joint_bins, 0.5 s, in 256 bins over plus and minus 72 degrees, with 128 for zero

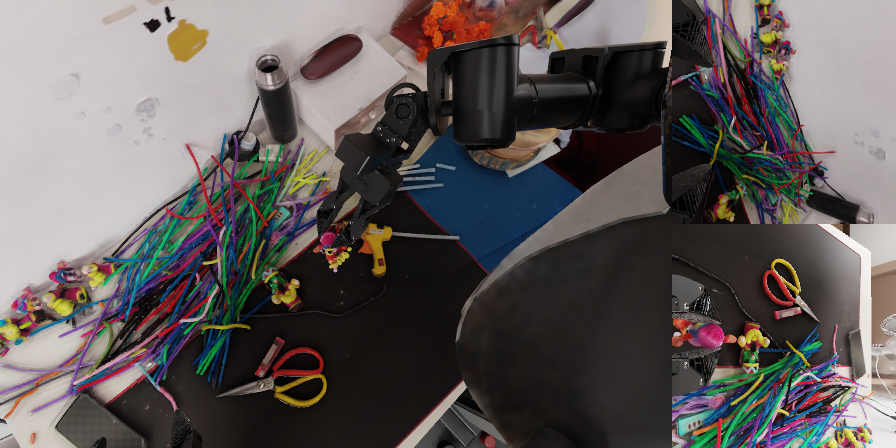R joints -27 -30 53 -129 -4 59 51, 297 87 144, -4 71 -71, 100 5 -1, 24. L joints 33 9 60 -140 0 45 -78, 264 446 223, 73 -31 -61, -39 -92 -1, 92. Camera 159 195 754, 23 -21 -95, -68 -73 0

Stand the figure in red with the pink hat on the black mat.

131 131 132 132 131 126 123 47 128 128 128 128 128 128 128 255
